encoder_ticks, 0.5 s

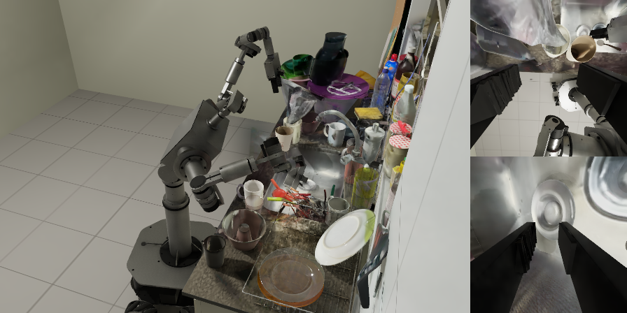R joints 63 79 -41 -77 96 22 124, 677 53 -79, 30 60 -74, -33 -66 -67, 28. L joints 55 -53 -137 -84 -134 105 -47, 523 358 293, 25 -5 -97, -16 -99 1, 72. Base. Head -2 42. Camera 556 -1677 1236, -10 82 -56, 99 12 0
2764,2951,1576,1166,3137,2294,3454,28,2678,1442,491,1092,525,3237,1510,72,0,0,2048,2025,2526

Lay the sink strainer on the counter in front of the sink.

2783,2967,1501,1172,3291,2273,3342,28,2678,1442,491,1092,525,3237,1510,72,0,0,2048,2025,2526
